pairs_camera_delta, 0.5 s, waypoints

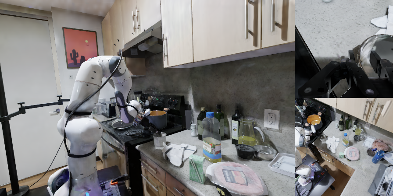R 90 265 1108, 83 56 5, -2 11 -99, 32. Camera 465, -7 -99 -10

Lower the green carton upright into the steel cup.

position x=+18 y=-71 z=-87 rotation rx=+3.8 ry=+5.8 rz=+10.0 grip=+10
